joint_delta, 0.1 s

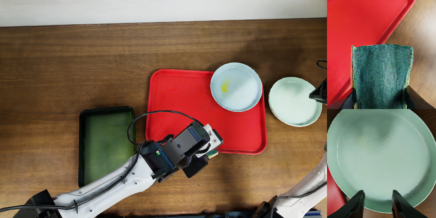R joints -40 127 109 -74 -21 -17, 370 -474 98, 21 29 -93, -31 -89 -34, 27. L joints -57 85 56 -27 6 0, 193 -76 133, 21 -53 -83, -85 -51 11, 39. Camera 36 37 898, 36 -2 -93, -4 -100 0

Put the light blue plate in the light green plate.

R541470491521469410499 L500500500500500500489
